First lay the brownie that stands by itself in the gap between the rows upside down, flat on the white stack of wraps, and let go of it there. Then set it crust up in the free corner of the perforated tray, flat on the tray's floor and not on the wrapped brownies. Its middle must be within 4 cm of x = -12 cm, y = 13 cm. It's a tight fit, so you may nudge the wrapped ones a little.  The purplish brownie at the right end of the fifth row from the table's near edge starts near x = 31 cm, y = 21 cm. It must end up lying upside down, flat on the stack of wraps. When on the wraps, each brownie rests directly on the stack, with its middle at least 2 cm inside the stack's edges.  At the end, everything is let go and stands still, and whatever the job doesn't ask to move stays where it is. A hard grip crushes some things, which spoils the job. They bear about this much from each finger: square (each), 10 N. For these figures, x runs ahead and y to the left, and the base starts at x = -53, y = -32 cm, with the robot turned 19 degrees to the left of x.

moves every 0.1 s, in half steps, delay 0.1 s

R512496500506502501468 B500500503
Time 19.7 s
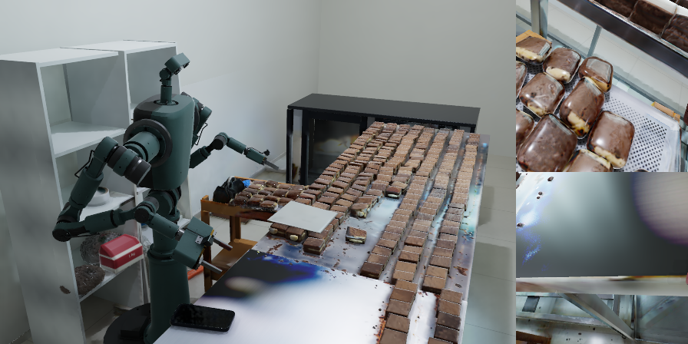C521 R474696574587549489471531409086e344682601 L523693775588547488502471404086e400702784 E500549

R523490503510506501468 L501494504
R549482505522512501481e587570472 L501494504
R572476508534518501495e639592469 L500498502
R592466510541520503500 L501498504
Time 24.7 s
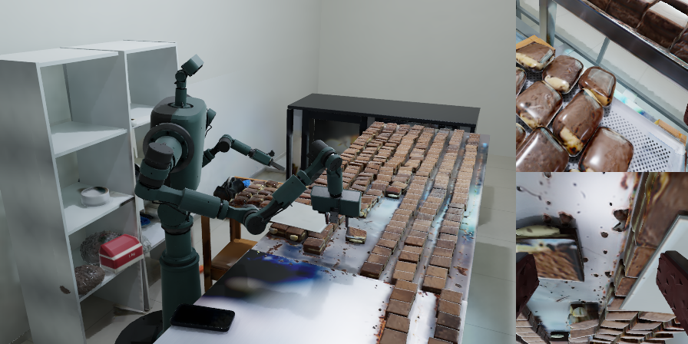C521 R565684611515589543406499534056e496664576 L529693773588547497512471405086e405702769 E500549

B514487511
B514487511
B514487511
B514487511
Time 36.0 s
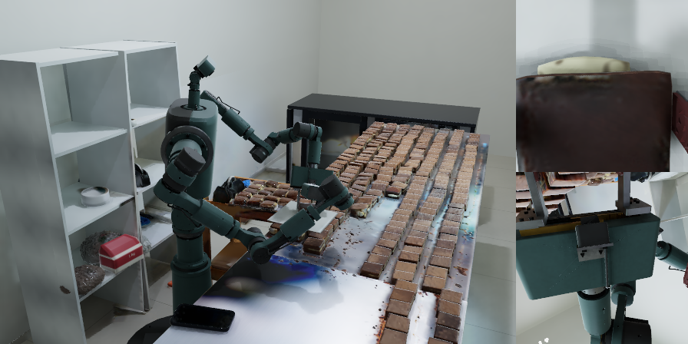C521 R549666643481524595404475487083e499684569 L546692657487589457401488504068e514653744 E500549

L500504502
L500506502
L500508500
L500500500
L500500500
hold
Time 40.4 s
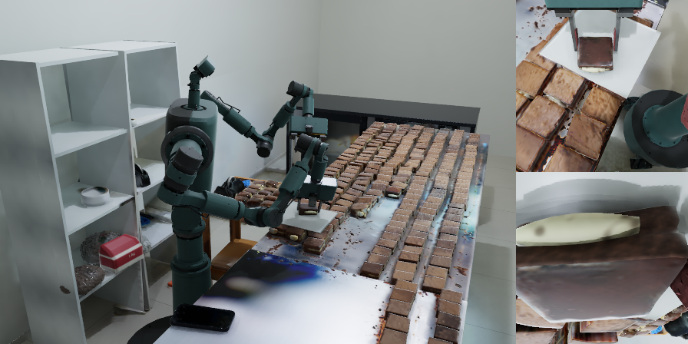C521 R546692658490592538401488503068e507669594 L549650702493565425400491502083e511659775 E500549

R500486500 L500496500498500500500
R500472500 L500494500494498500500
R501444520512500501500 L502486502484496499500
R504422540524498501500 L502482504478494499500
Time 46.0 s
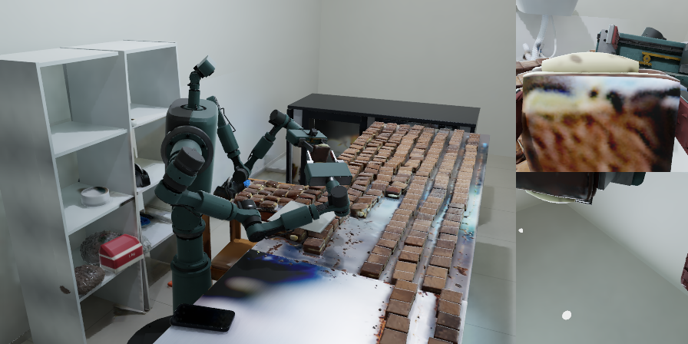C521 R557642673485462591402495482081e496681598 L562649698540517410411485457067e484691756 E500549

R502504490e503506482 L511600534539468528500
R502504496 L500598542539470528500
L486588551539474530500
L476582557539476532500
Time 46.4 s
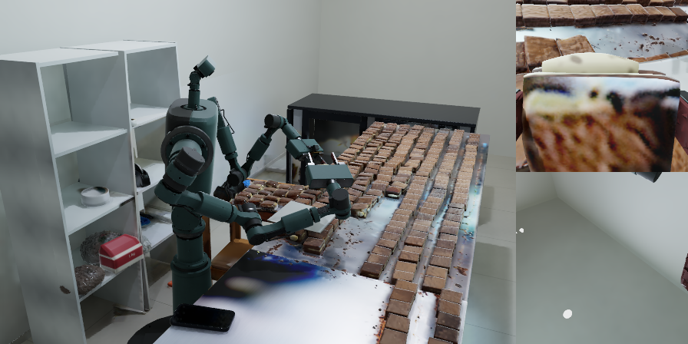C521 R557642671485462591402495482081e496682596 L563671706551551431427483434067e482692756 E500549

L463570565541480534500
L453560568539482536500
L443544572539482536500
L433534573538484538500
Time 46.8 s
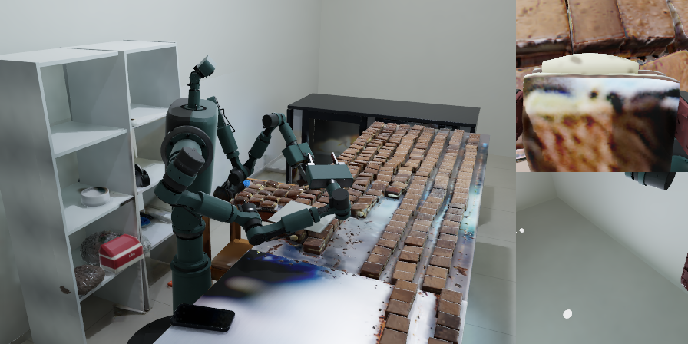C521 R557642671485462591402495482081e496682596 L554686720542580458443488419067e486690759 E500549

L427532577536488540500
L423534579536488540500
L439550564531488531500
Re502502488 L454566554525490527500
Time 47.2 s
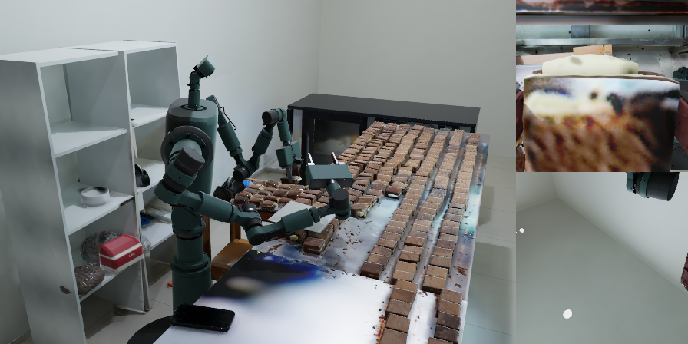C521 R557642671485462591402495482081e496682596 L539693736520597485454496411067e490687761 E500549

Re503502486 L479570533515496517500e474520541
L503562512506500504500e472518541
L506544504
L504528502
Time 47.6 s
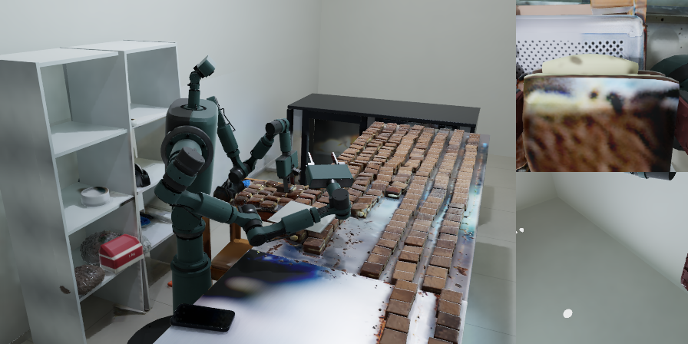C521 R557642671485462591402495482081e496682594 L535706742511599495457500410067e486690767 E500549

L502512502
hold
hold
hold
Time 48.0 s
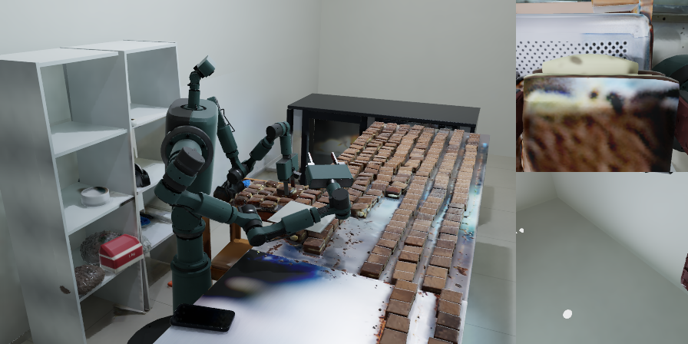C521 R557642671485462591402495482081e496682594 L536708742511599495457501410067e484691768 E500549

L502508496
L506516494
L511534486
L515546481
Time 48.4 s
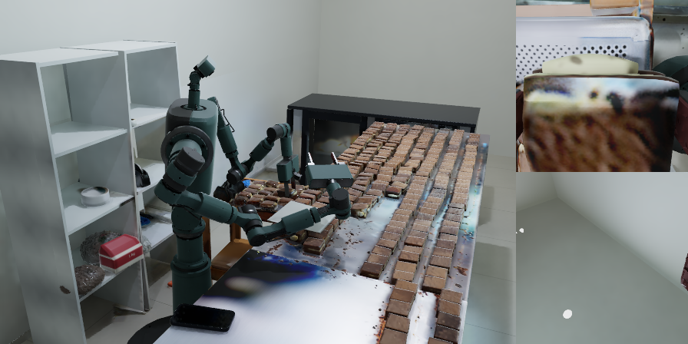C521 R557642671485462591402495482081e496682594 L537711741511599495457500410067e483692769 E500549

L515554485
L512556489
L506550496
L500540504
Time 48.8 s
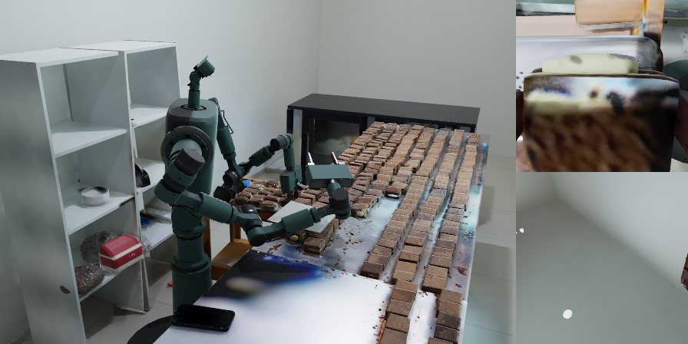C521 R557642671485462591402495482081e496682594 L540722738511599495457500410067e480694769 E500549

L498526506
L498516504
L500506502
hold
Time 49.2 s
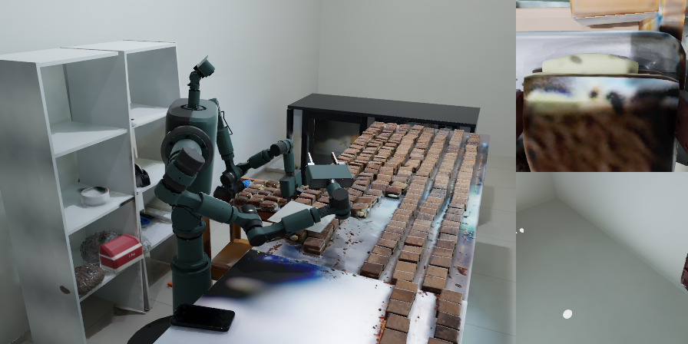C521 R557642671485462591402495482081e496682594 L539727739511599495457500410067e477695771 E500549

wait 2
L500504500
L500506500
L500508500
L500508500
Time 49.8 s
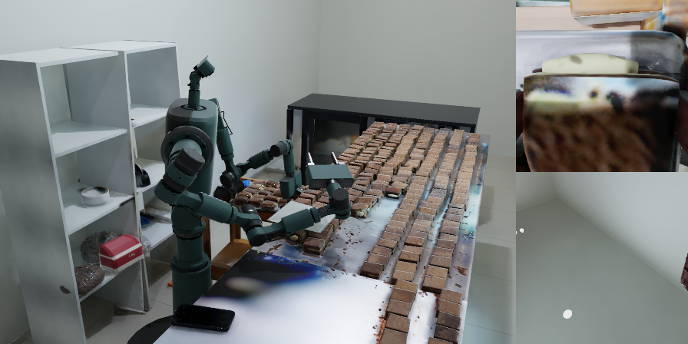C521 R557642671485462591402495482081e496682594 L539728739511599495457500410067e477696771 E500549

L500500500500500500507
L500500500
hold
L500498500
L498496500
hold
L500498500500500500514
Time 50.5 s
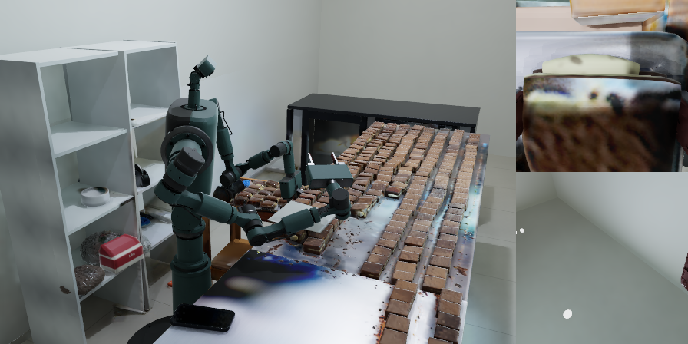C521 R557642671485462591402495482081e496682594 L539728739511599495457501410067e477696771 E500549

L500500500500500500509
L500486500
L500472500
L502440500
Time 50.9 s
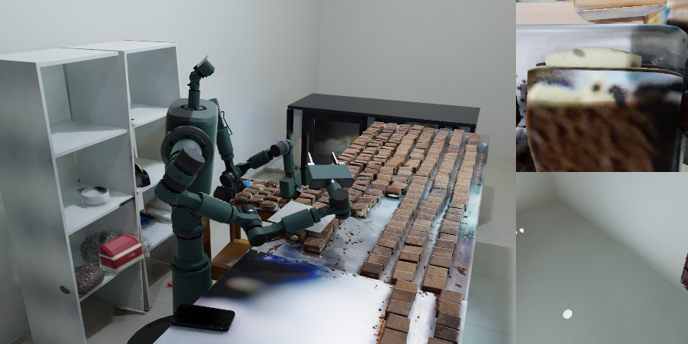C521 R557642671485462591402495482081e496682594 L539727739510599496457501410076e478695771 E500549

L502410500
L502386498
L502372498
L532380493496512494489
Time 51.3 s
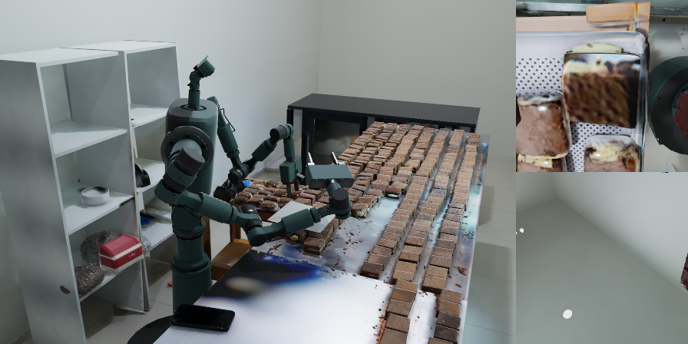C521 R557642671485462591402495482081e496682594 L539707739510599496457501410076e488689767 E500549

L563394489492524490489
L595442482489538486485
L619484477487550481488
L609506489491554486487
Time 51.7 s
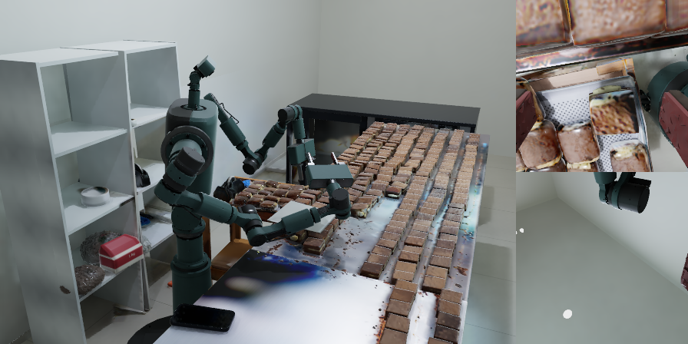C521 R557642671485462591402495482081e496682594 L554690736516598486437499423059e501676767 E500549

L594508500495556488490
L569504523504554494500
L552498548514554501500
L537490572522552505500
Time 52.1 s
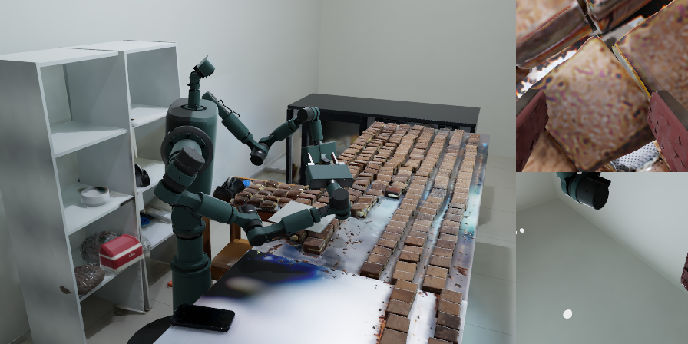C521 R557642671485462591402495482081e496682594 L572693738514597478410503456049e507666776 E500549

L530482587528548505500
L524476591530544507500
L520470589530538507500
L519470577526530505500
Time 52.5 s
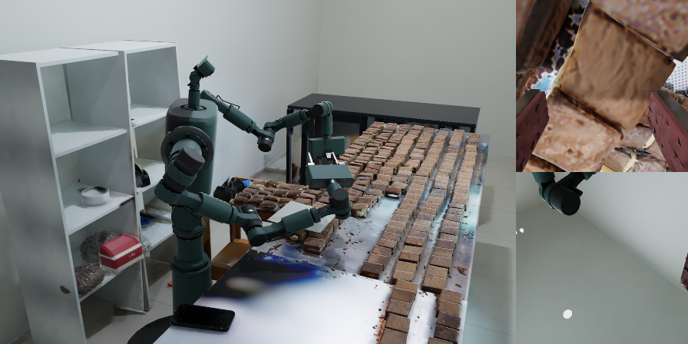C521 R557642671485462591402495482081e496682594 L578689756504600495400503492048e513650782 E500549

L517474563520524505500
L512482543514516503500
L509486526508508500500e504490490
L503494512e502500488
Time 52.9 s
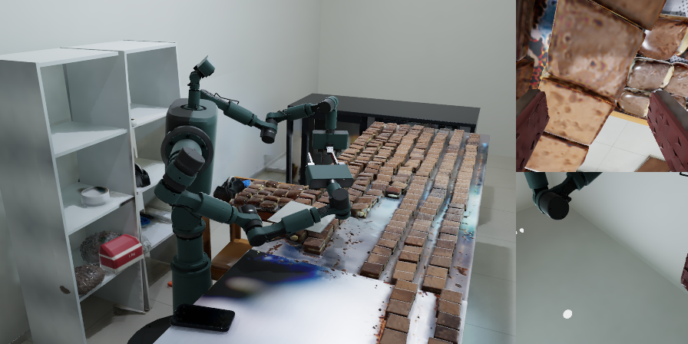C521 R557642671485462591402495482081e496682594 L581685768501600508400500508048e516641784 E500549

hold
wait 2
B504500494
B507500489
B510501484
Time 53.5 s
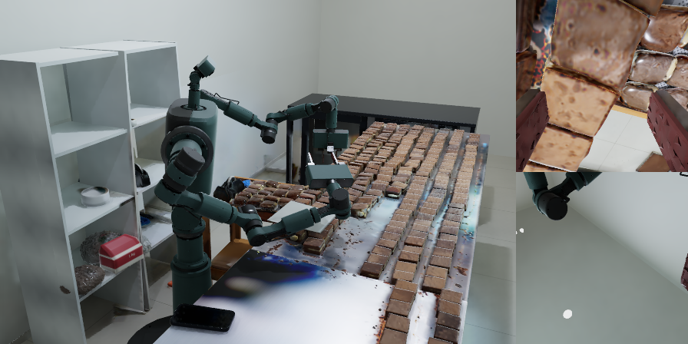C521 R557642671485462591402495482081e496682594 L581685769501600509400500510048e516641783 E500549

B512502482
B513503480
B514503480
B514503479
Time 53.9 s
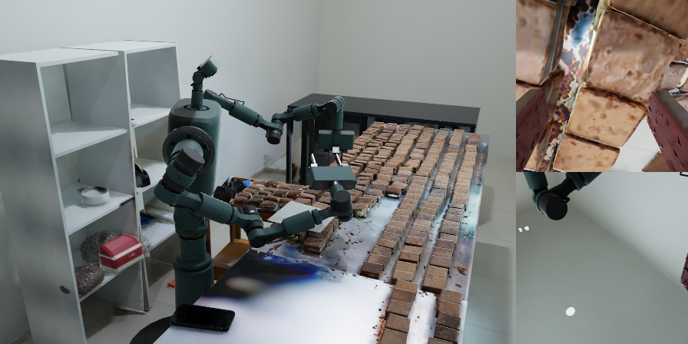C521 R560642667488462592401495485081e497682592 L588684764501600509401500513048e523641780 E500549

B514503479
B513503479
B513504479
B513504479
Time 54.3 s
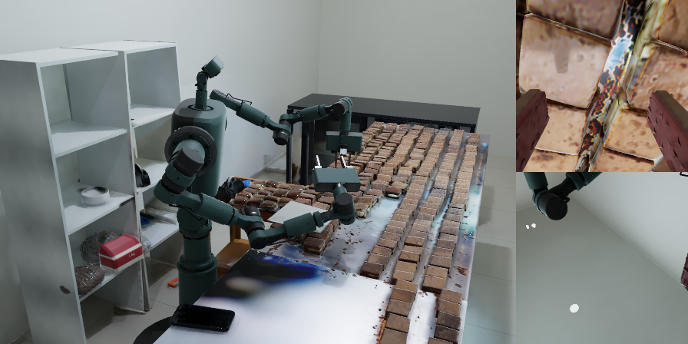C521 R564642662492462592401495489081e498682589 L595684757502600509401500517048e532641776 E500549

B513504479
B513503480
B513503480
B513503480
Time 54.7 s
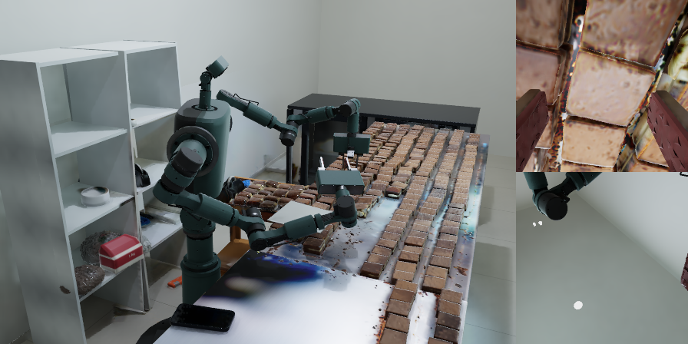C521 R567642657496462592400495494081e498682587 L602684751502600509402500521048e539641772 E500549

B513504480
B513504479
B513504479
B514503479
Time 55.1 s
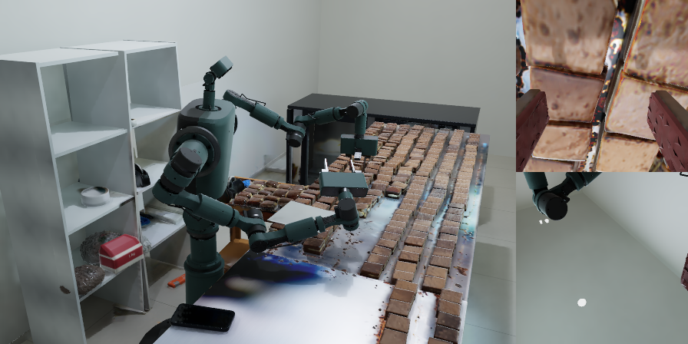C521 R570642652500462592400495498081e498682585 L609684744502600509403500525048e547641768 E500549

B514503479
B514503480
B513504480
B513504479
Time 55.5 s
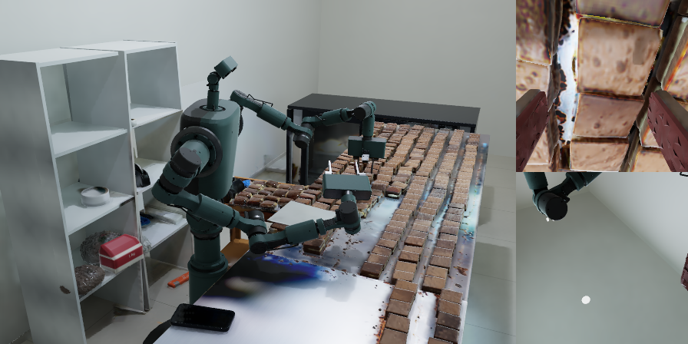C521 R573642646503462592400495502081e498682582 L616684737503600509404500529048e555641763 E500549

B513504479
B513503480
B513503480
B513503480
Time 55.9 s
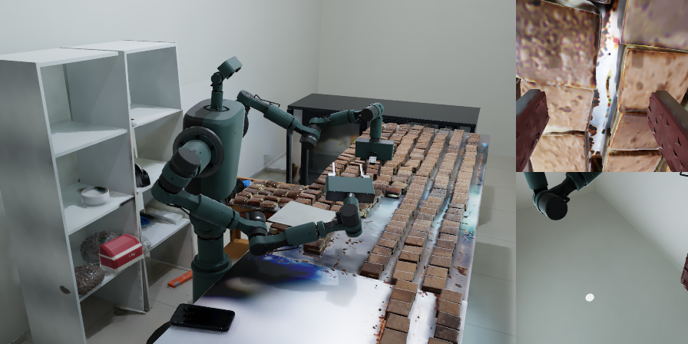C521 R575642641507462592400495505081e499682580 L622684731503600508405500532048e562641759 E500549

B513504479
B513504479
B513504479
B513504480
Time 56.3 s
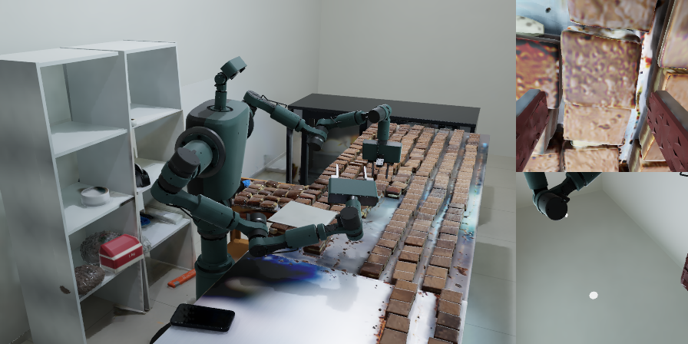C521 R578642636511462592401495509081e499682578 L628684723503600508407500536048e569641754 E500549

B513504480
B513504480
B513503479
B513503479
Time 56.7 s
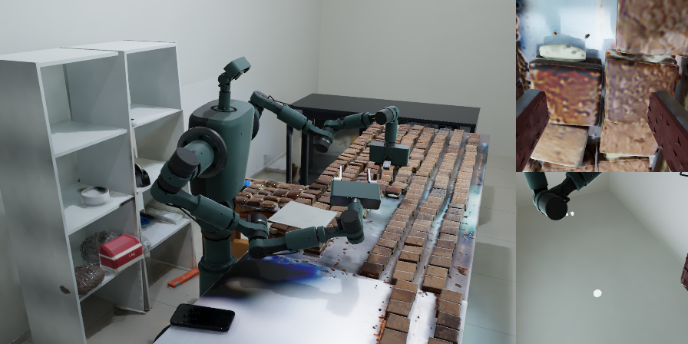C521 R580642630514462591401495513081e499682576 L634684716504600508408500540048e576641749 E500549

B513503479
B509503485
B506502491
hold
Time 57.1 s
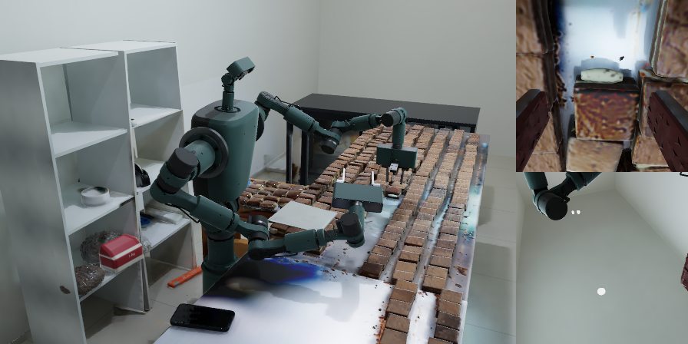C521 R582642624518462591402495518081e498682573 L639684707504600508410500544048e583641743 E500549

hold
hold
hold
L499512503
L500524506
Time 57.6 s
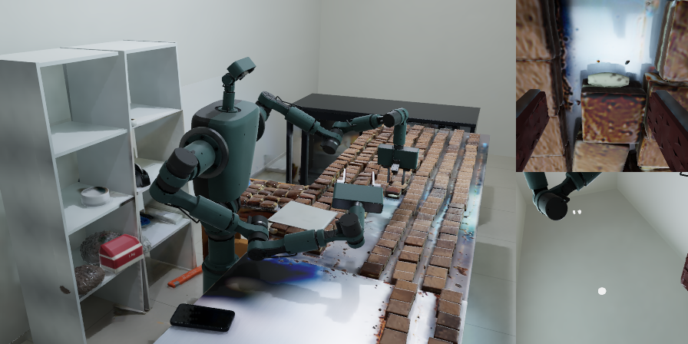C521 R582642623519462591402495518081e498682573 L640684706504600508410500544048e584641742 E500549

L499536509
L497542511501502502500
L499532509
L499520504e494520494
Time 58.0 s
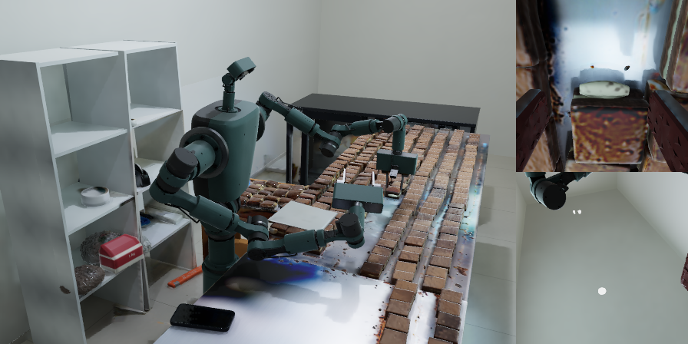C521 R582642623519462591402495518081e498682573 L639691707503600508411499545048e583645744 E500549

L499508503e495514491
hold
hold
hold
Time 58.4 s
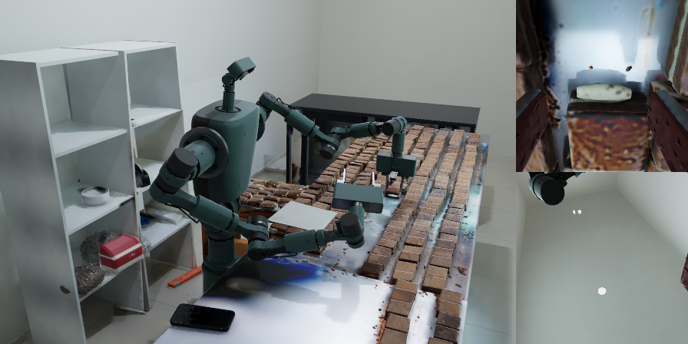C521 R582642623519462591402495518081e498682573 L639693708504600508411500545048e582648743 E500549

hold
L500512500
L501524502
L501536504
L504542505
L503530508
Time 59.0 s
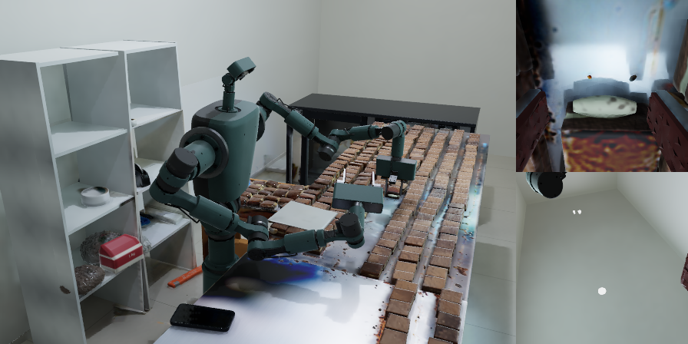C521 R582642623519462591402495518081e498682573 L640698708504600508411500545048e581650744 E500549

L503518508
L498508507500500500510
L492502507500500500510
L490500508500500500514
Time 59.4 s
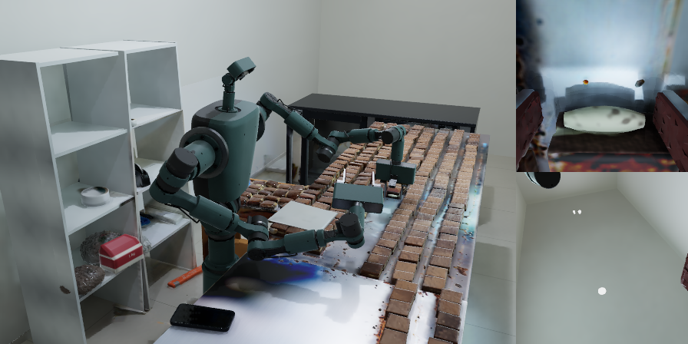C521 R582642623519462591402495518081e498682573 L640702710504600508411500545056e581652745 E500549

L490502508500500500510e492518501
L494502508e493514498
L500502506
L508500512
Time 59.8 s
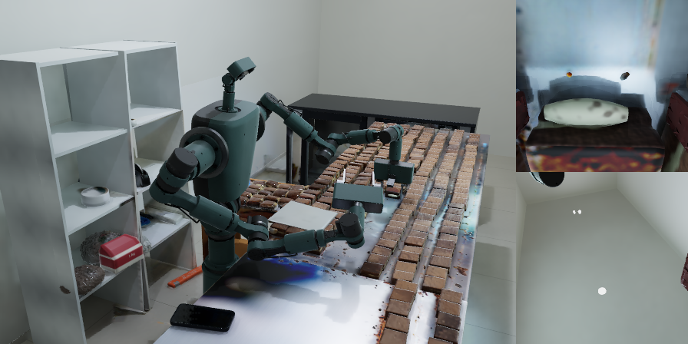C521 R582642623519462591402495518081e498682573 L639702711504600508411500545068e580655746 E500549

L514500516
L518498517
L518496515
L511498509500500500492
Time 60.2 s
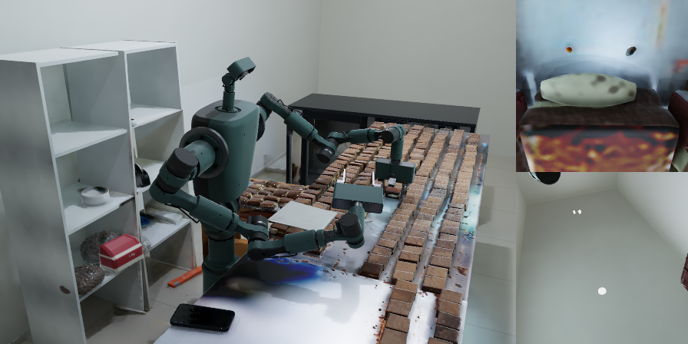C521 R582642623519462591402495518081e498682573 L641702714503600509411499545068e580653747 E500549

L503500501500500500492
L500502500500500500490
L500502500500500500493
hold
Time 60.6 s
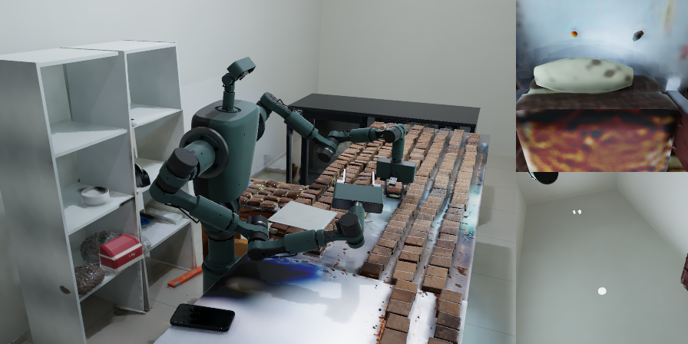C521 R582642623519462591402495518081e498682573 L642702715503600509411499545058e581653747 E500549

hold
hold
hold
R501498502500500500492 L500486500
R503498503500500500492 L500472500
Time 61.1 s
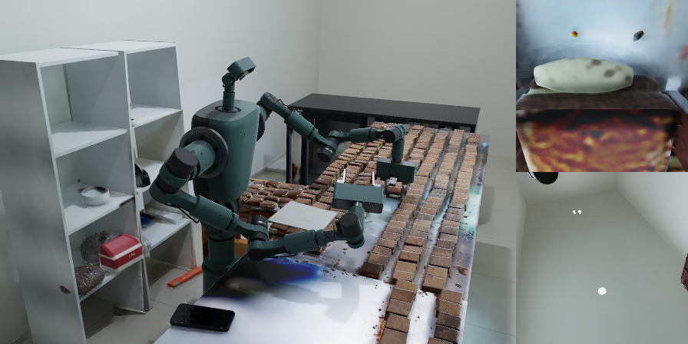C521 R582642623519462591402495518079e498682573 L642702715503600508411499545058e581652747 E500549

R506496506502502499495 L491444486494500502500
R507496508 L482422470487498504500
R508494512501502497500 L461426435472496511500
R511492513501504497500 L444436407459496516500
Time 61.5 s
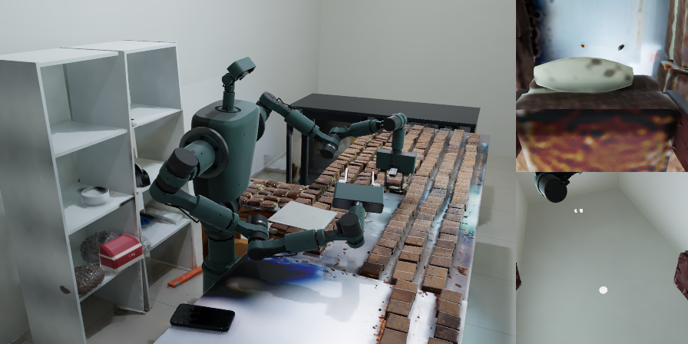C521 R583642624520461590402495519074e498682574 L639690710500600501410500544058e582649745 E500549

R511492513 L433446396453498518500
R509492514501504497500 L433454394452498520500
R511492513 L433452394450496521500
R511492515501504497500 L433446396450496521500e475536451
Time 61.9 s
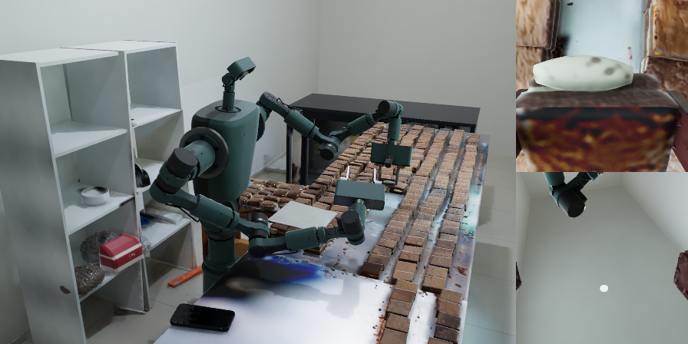C521 R586641627522460589402496522074e499681575 L626678688488593466409503541058e580651739 E500549

R511492513501504497500 L435438400450498521500e474532448
R509492514502504499500 L438430403450498521500
R511492513502504499500 L442420410449496519500
R511492515501504497500 L444414413449496519500
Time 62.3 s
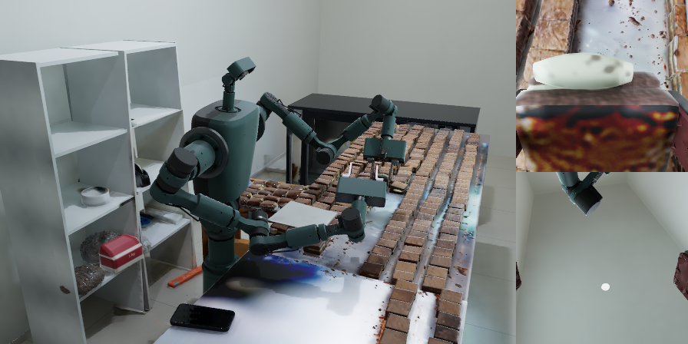C521 R588639630524458588403497525074e499680577 L612664667476572435407503537058e574658729 E500549

R511494513501504497500 L447408423450496521500
R511492513503504497500e501498497 L448400427446496522500
R511492513e501498497 L455400441450496521500
R508494512502504499500 L461404452454498520500
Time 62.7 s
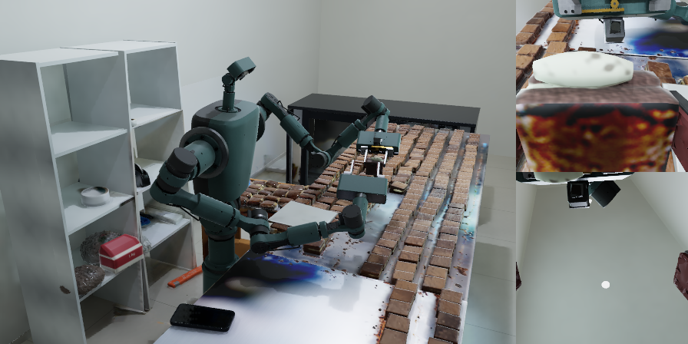C521 R590638633525457587404499527074e500679579 L601643651470538412405502533058e567663717 E500549

R507494508 L471420463463498515500
R505494509 L478434473470498512500
R504496505 L487456485479498507500
R501500504499502498500 L491474492487500504500e490508495
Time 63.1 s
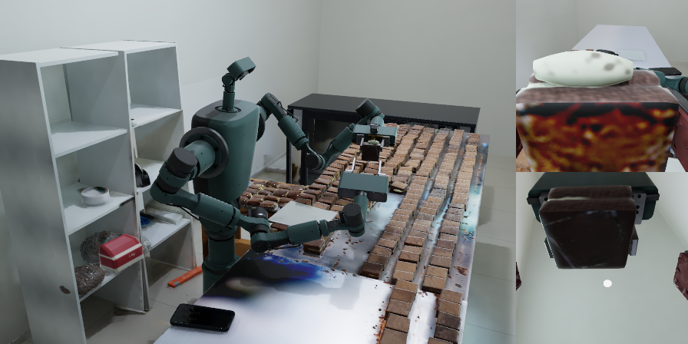C521 R591636634527456586404499529074e500679579 L596628644470511405405500531058e561664709 E500549

L495490497e497506503
hold
hold
hold
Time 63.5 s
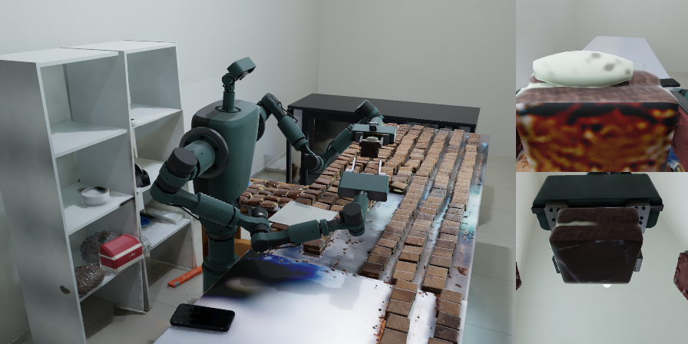C521 R592636635527456586405500530074e500678580 L595625643469507405405500531058e559665708 E500549

R502496506
R504492511501500502500
R508484525501500504500
R512480536502500506500
R511480539
